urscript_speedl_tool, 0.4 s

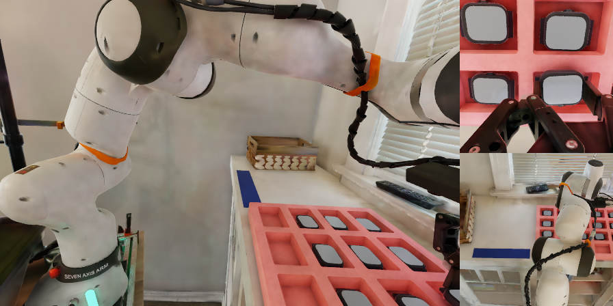R 346 231 181, -1 100 -1, -3 0 100, 52. Camera 286, 2 26 97, 100 -7 0

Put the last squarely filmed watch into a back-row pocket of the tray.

speedl(in_tool([0.000, -0.001, 0.001, 0.00, 0.00, 0.00]), a=5)
rq_move(221)
